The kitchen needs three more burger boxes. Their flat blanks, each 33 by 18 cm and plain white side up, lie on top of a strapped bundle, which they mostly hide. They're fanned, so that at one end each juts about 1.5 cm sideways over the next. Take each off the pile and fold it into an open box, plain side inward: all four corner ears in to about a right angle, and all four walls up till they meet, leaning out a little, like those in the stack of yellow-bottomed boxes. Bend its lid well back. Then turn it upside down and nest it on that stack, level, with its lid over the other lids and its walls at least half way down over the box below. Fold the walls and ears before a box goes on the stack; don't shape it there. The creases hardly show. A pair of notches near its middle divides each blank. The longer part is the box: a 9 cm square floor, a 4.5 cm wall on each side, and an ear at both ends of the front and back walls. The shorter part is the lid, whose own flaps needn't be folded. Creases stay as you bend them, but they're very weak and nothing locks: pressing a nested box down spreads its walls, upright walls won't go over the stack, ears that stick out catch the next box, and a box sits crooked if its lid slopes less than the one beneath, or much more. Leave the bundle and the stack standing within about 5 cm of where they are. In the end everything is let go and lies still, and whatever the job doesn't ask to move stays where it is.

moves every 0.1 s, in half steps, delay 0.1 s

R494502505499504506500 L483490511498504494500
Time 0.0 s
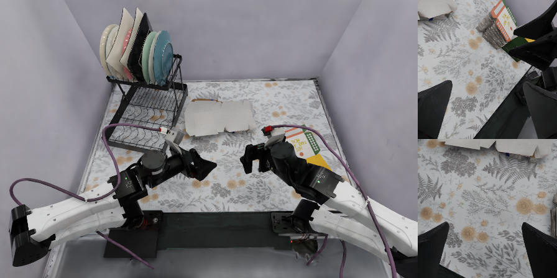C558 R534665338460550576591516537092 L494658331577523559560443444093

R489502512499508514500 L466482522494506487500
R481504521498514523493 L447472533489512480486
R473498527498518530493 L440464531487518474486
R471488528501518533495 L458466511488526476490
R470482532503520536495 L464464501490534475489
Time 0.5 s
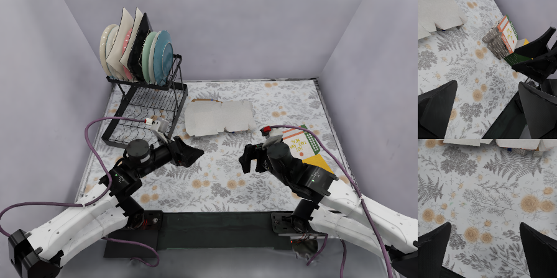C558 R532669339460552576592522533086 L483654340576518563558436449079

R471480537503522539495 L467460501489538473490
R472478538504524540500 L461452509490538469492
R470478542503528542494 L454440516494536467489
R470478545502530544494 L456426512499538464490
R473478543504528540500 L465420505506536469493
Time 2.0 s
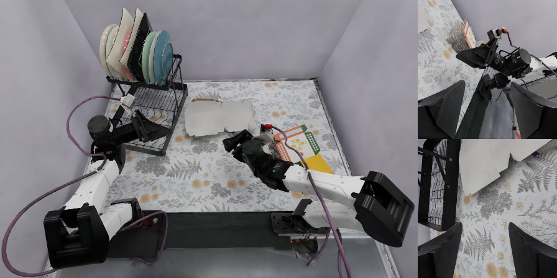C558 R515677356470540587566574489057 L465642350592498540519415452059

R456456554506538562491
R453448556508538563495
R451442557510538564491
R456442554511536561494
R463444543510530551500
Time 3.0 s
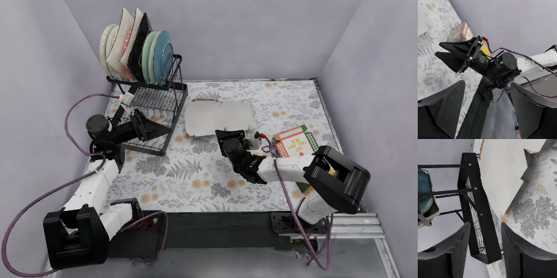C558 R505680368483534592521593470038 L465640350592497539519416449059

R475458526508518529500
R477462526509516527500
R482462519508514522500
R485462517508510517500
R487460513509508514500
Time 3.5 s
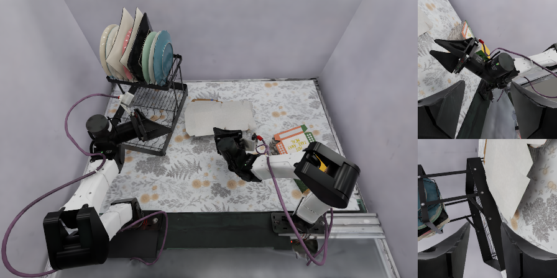C558 R502679370486533593510594468038 L465640350592497539519416449059

R489462512509506511500
R488464510509506508500
R488464510509506508500
R489470509508504507500
R495482507505502506500
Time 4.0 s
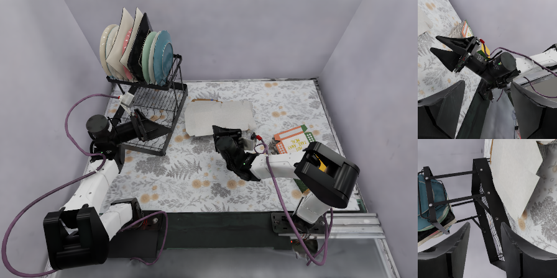C558 R501676371486530594506595470038 L465641350592497539519416450059

R500494503
hold
hold
hold
hold
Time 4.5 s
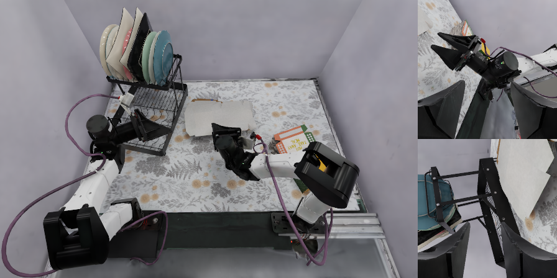C558 R500674372487528595503596472038 L465641350592498539519416450059

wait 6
R487520497
R473538496
R457560494
R444564491
R448540496504500505500
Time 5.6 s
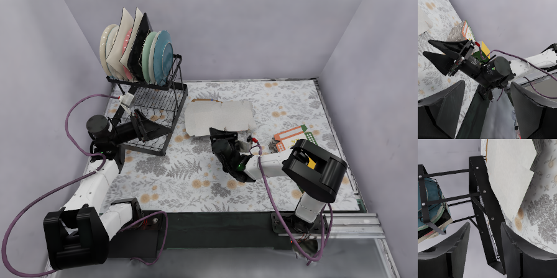C558 R497683371486531594507595469038 L465641350592498539519416450059

R450532502506502508500
R454532507508502509500
R459528507509504508500
R464532513508502507500
R469524520506504508500
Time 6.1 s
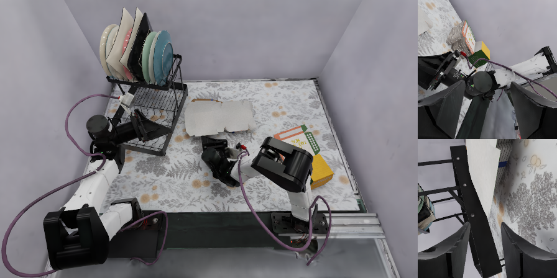C558 R489697370485532594508595469038 L465641350592498539519416450059

R475504520508504509500
R483498529506504508500
R492494535505504506500
R493492536504502505500
R495492535
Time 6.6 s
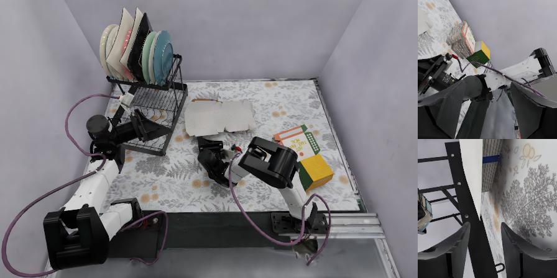C558 R484700373485530594505596471038 L465641350592498539519416450059

R498494532
R493492529
R490494526
R492496519
R492496519
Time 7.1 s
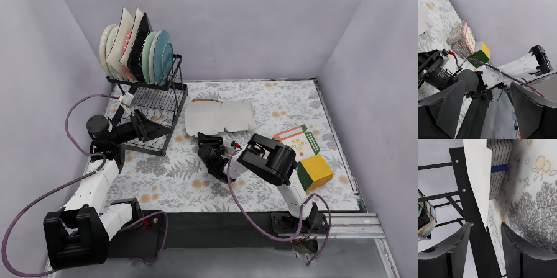C558 R484700378486528595502596472038 L465641350592498539519416450059

R494498521
R493496523
R497498518
R497500513
R498502507501498494500
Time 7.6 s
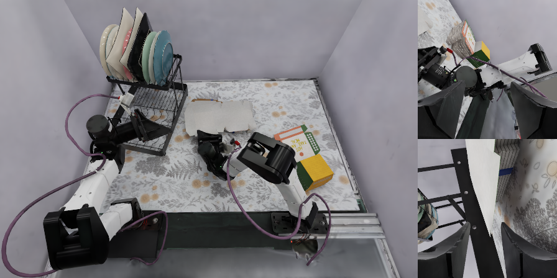C558 R484699380485528595502596472038 L465641350592498539519416450059

R497502505
R497502505
R495498507
R495496507
R498498504
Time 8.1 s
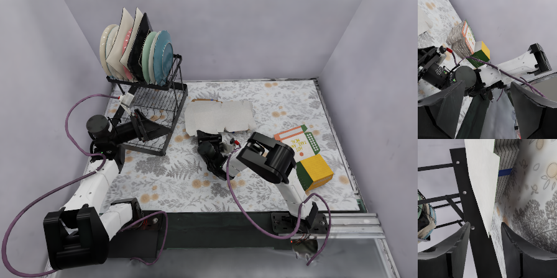C558 R483699381485528595503596472038 L465641350592498539519416450059

hold
R503504500
R502504499
R502504499
hold
hold
R502504499
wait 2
R502504499497500500494
R502502499497500500494
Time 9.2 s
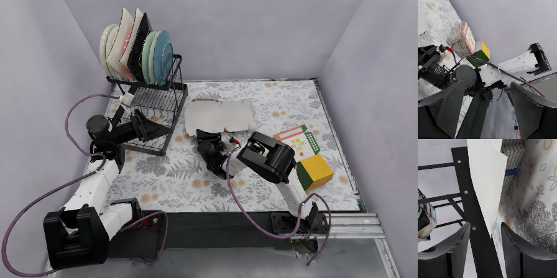C558 R483699381485528595504596473037 L465641350592498539519416450059

R502502499499500498489
R500498500500500500489
R501496502501500502489
R500496500500500503489
R500496500501500502489
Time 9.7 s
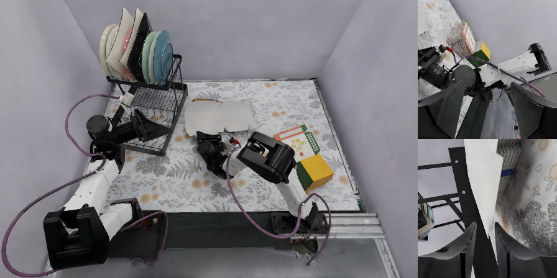C558 R483700381485529595505596472021 L465641350592498539519416450059

R500496500501500502490
R500496500501500502492
R500496500501500502494
R500496500501500502495
hold
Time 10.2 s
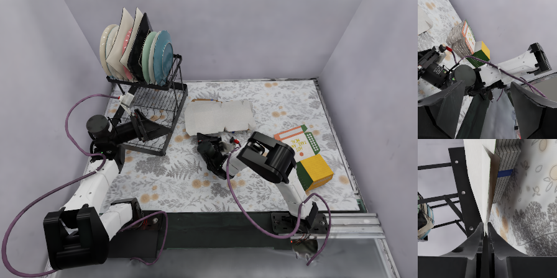C558 R483700381485529595505596472003 L465641350592498539519416450059

hold
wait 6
R501486502
R501470504
R500444510
R500418516
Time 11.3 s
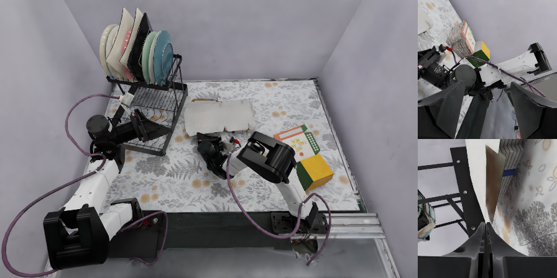C558 R483699381485528595505596472001 L465641350592498539519416450059

R496392521
R493378526
R488394523
R495402517
R503408507500496497500
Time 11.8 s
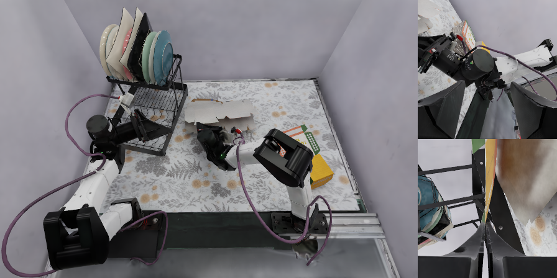C558 R484683385485528595502596472002 L465641350592498539519416450059

R505418503499494496500
R514406491503488500500
R518400478505482503500
R515418477505484503500
R529436459507474502500
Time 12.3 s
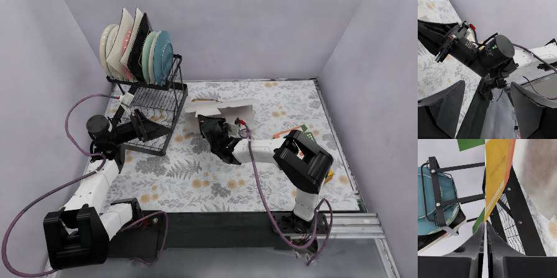C558 R486669384481527594502596473002 L465641350592498539519416450059

R534458447508466501500
R528480452506470498500
R525456449512464506500
R519436444517458515500
R517446451516462513500
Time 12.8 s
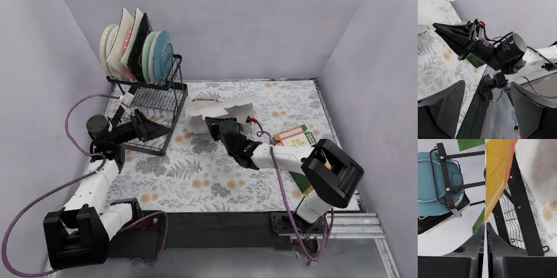C558 R494664376467526591506596474002 L465641350592498539519416450059

R522440444517460515500
R518434439520454515500
R513452443517460512500
R519446438517456512500
R517438432521452514500
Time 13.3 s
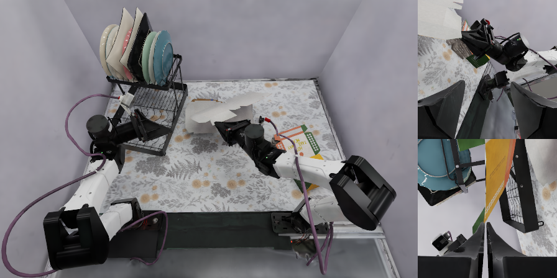C558 R503659367449520584504598480002 L465641350592498539519416450059

R513452440517458512500
R520448432520454512500
R518446426520450512500
R515458436518456509500
R522452428519454511500 L510504502500508500500
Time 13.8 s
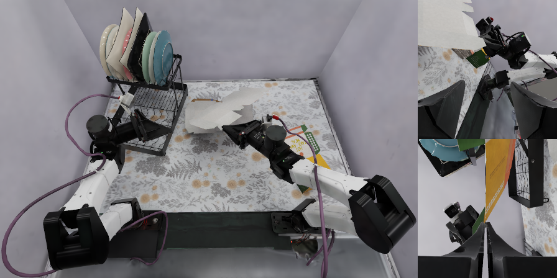C558 R510653359431511572501599486002 L465641350592498539519416450059

R520454420519448511500 L519508505500514500500
R517468429516456507500 L519508505500514500500
R524462424518452509500 L528506506503520500500
R519460418518450509500 L532498505508522501500
R516466425518454509500 L531494503511522501500
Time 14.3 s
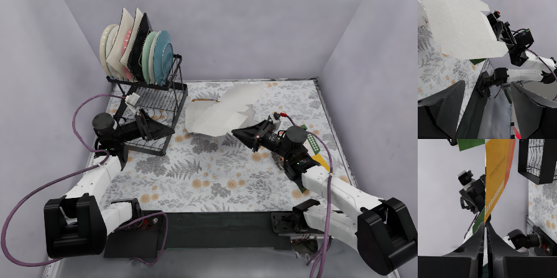C558 R516647349418503557498600492002 L467644351594499534516413453059

R520466430515458509500 L526490507513520500500
R513468433515460509500 L519480505516518500500
R516472441512464508500 L519478505516516500500
R514474447511468507500 L517480505513514500500
R509480457509474505500 L513480503513512500500
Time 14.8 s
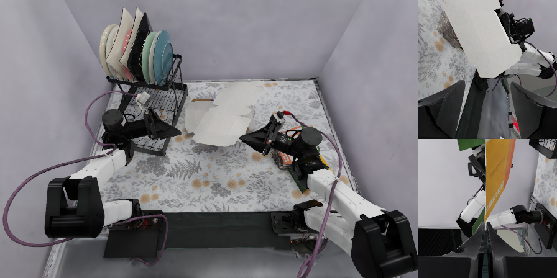C558 R521642341408496540494600497002 L472647352597499525511413452059

R507482461508478504500 L508480504512508498500
R508484465508480504500 L505478503510506500500
R509486470508484504500 L504478502510506500500
R510486471507484505500 L504480502510504500500
R509488472505484503500 L504480502510504500500
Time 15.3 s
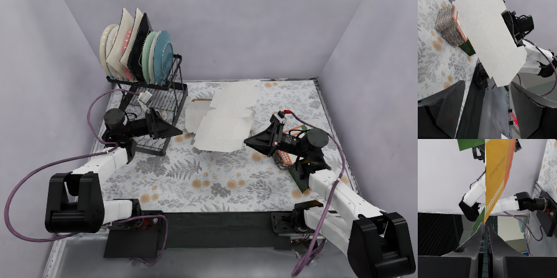C558 R523640337405493530492600499002 L473647352598498522509413451059

R507488477505486503500 L503482503508504501500
R503494482504490502500 L503488503
R501498489503494500500
R499500493 L500506500
R501502494 L500508500
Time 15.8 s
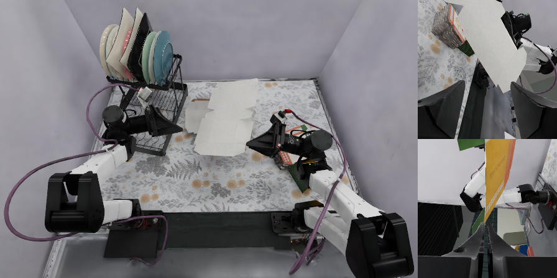C558 R524638333403491525491600501002 L473643352598497519508416446059

L500508500
L500506500
L500506500
L500504500
hold
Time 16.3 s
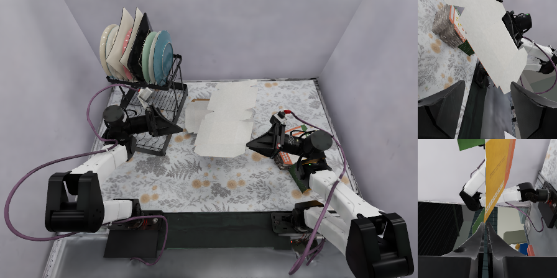C558 R524639333403491524491600500002 L473644352598498519508416447059

hold
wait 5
L502504496493500498500
L502504493485502497500
L506508488471504495500
L509510482462506495500
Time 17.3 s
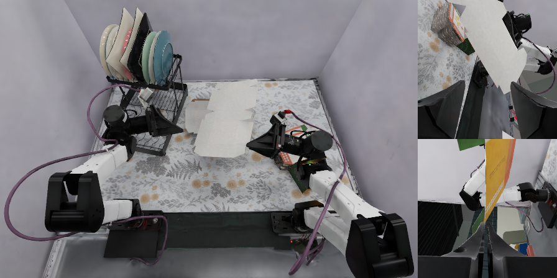C558 R524639333403491524491600501002 L473644352598498519508414449059

L512514480454508494495
L512518477445508493495
L511518476441508491500
L513518474440510492500
L518512478445510493500
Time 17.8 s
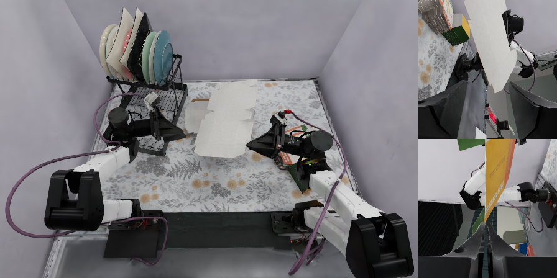C558 R524639333403491524491600501002 L476646348599499515503404473055

L525506480452508492500
L539502484462506495500
L549500491469504494500
L565496504481500495500
L575494514487496497500
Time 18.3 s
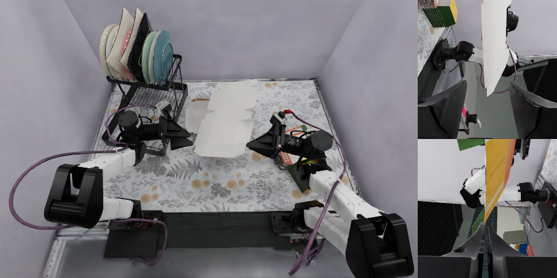C558 R524639333403491524491600501002 L483648344600499508499400499055

L578488520496492498500
L575476526503490497500
L550476529503490497500
L540482530503490497500
L535486528502490499500
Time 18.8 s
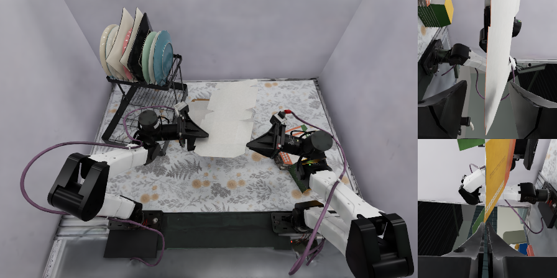C558 R524639333403491524491600501002 L497648344600500507499400504055

L529472520503492497494
L520456515503494497494
L507444515506494498489
L500436513506496498489
L499438506507498497489
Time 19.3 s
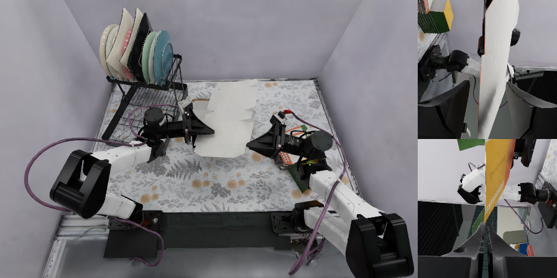C558 R524639333403491524491600501001 L501646347600501510500400506045

L497444503507498497489
L497462503506498498489
L497470503506498498489
L497472503507498497489
L497472503509498495489
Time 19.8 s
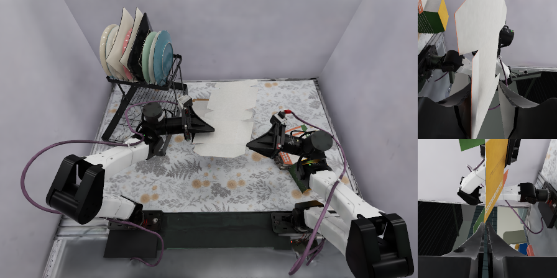C558 R524639333403491524491600501001 L501642347600501510501400507025

L497470503509498495489
L497470503509498495490
L497472503509498495492
L498478501507500497494
L500488500503500497495
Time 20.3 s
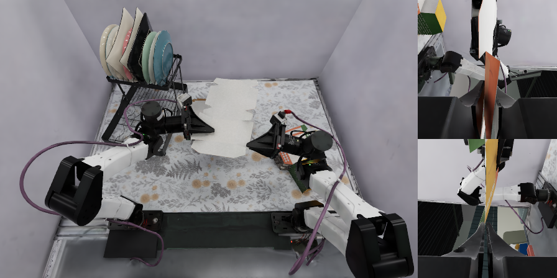C558 R524638333403491524491600501001 L501639347599500510499400504007

L501496502502500499495
hold
hold
hold
L500502500500500500504
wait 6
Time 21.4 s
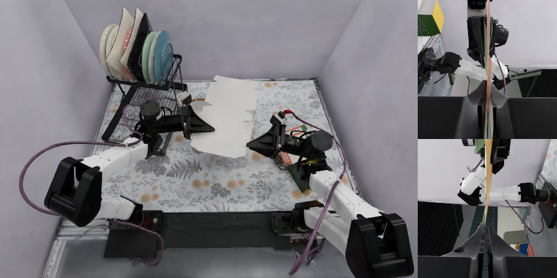C558 R524638333403491524491600501002 L501638347599499510499400502002

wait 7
R500500500500500500523
R498500501500500500523
R500500500500500500518
hold
hold
hold
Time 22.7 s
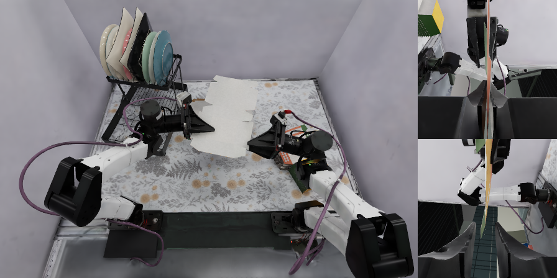C558 R524638333403491524491600501023 L501637347599499510499400502002

hold
R490500510499504498500 L500504500500494500500
R481498521499506496500 L500502497500486500500
R469498535497512493500 L499504496500478500500
R461492547497516490500 L497500493500474500500
R468488544498516491500 L498496491500480500500
R472492545498518491500 L497500497498480501500
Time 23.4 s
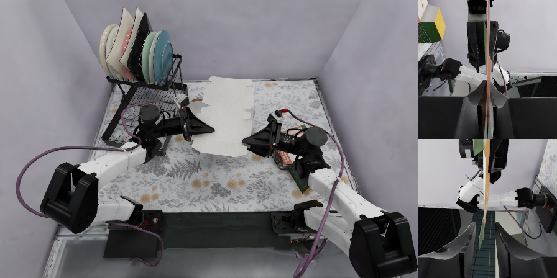C558 R520639336404494527494600501023 L501637346598498519498400502002

R476496543497516493500 L498508501497482503500
R475492539497514493500 L499514498495484504500
R476488534499512493500 L497510497497486503500
R480486529501510494500 L497508497497490503500
R482484525501508494500 L497508497498494504500
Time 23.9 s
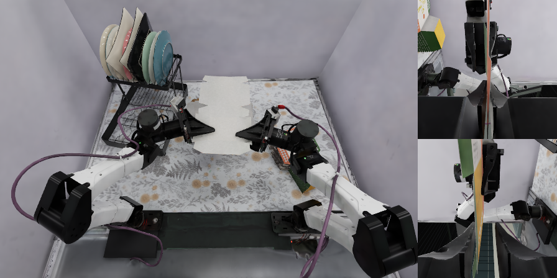C558 R516639342407499536498600499023 L500637346596498528497400501002

R482484525501508494500 L499510498
R482484522501508494500 L499510496
R483484517500504497494 L499506493
R486486511502502499494 L499504493
R489486509502500499489 L499502496
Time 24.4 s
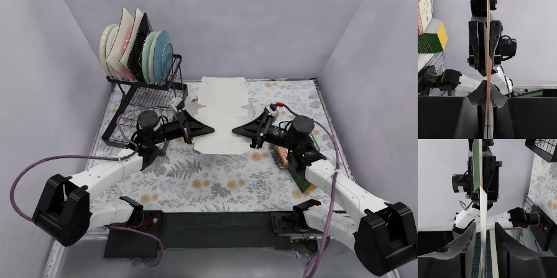C558 R514640345408502540502600498020 L500638346595499530499400502002

R491482505503500500490
R493480503503498500491
R491482502503498500494
R491482502503498500495 L500496500
R493484501501498502495 L500496500
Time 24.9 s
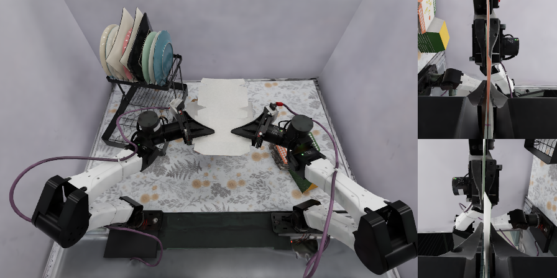C558 R514639346409503541502600498003 L500639346595501530500400503002

R494488499 L502496499
R494490499
R496492498
R496492498501498502504
R497494497
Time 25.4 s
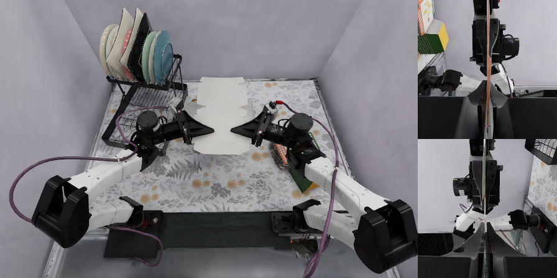C558 R514638346409503541502600498002 L500638347595500531499400502002

R497494497
R497496497
R497496497
R497496497
R497496497
R497496497
R497496497
R497496497
R497496497
R497496497
R497496497
R497496497 L503502497500502500529
R497496497 L503502497500502500529
R499496498 L502502499500502500524
R504500502
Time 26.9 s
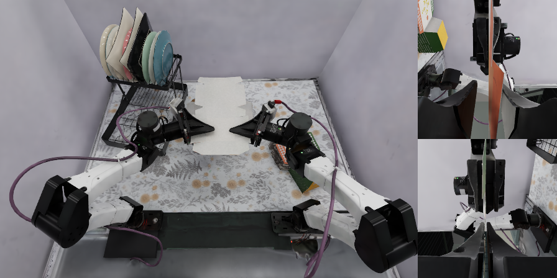C558 R512638346408502539502600499002 L500638346596499529499400502029

R504502502
R504502502 L499502506
R504502502 L499500506
R504502502 L490504500
R504502502 L480508498
L459510487
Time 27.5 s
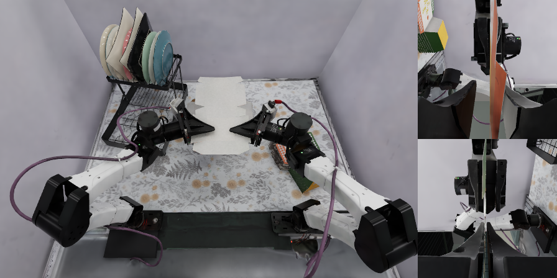C558 R513637346408502540502600499002 L500638346596500529499400502030

R503504500 L438510478
R502506499 L420500467
R502504499 L410498459
R502506499 L438502465
R500506497 L448514458493502501494
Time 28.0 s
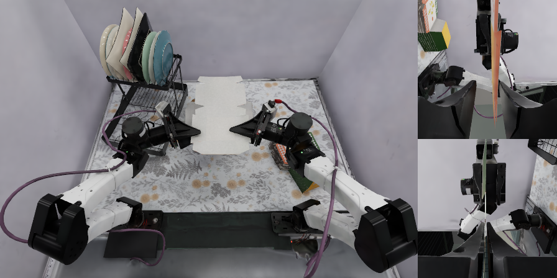C558 R513637346408501540501600500002 L488639343595497533498400498030

R502506499 L454526455490500500494
R500506497 L466542448488486502489
R502504499 L481544448488474502489
R502506499 L515540452487464500489
R502504499 L535538467486454501491
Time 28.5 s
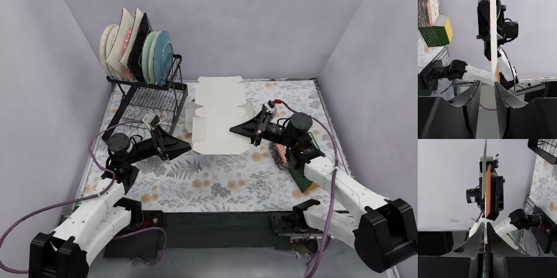C558 R513637346408501539501600500002 L482641333593495536497400495016

L539536491483448501492
L532540518481440505494
L530530540483432508495
L532512546488428507500
L516502549492438506500
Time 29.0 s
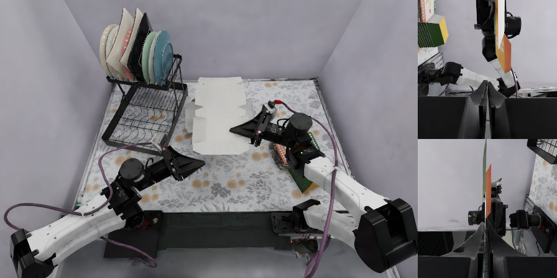C558 R513638346408502539502600499002 L493643321587495549495400499000

L501472556498448504500
L487432554503460495500
L486416537505474491500
L489424522505484493500
L493450516502490499500
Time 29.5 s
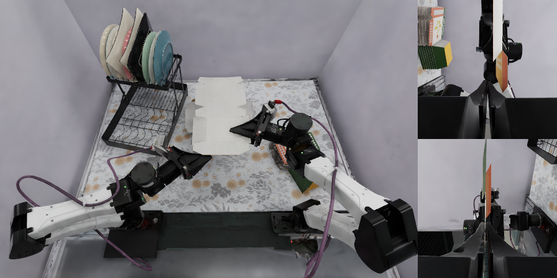C558 R513637346408502539501600499002 L496640326575498566497400501000

L494462515500494503500
L495466517
L495468517
L494474515
L495482507
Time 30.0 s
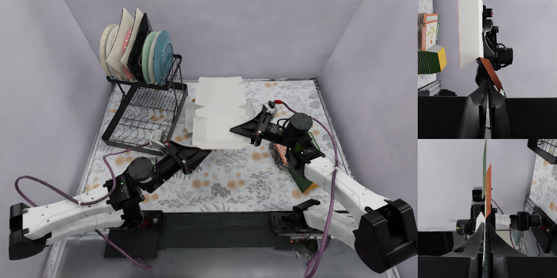C558 R513637346408502540501600499002 L496634328573498568497400501000

L498486501
L498486501
L498484501
L497484500
L496484501
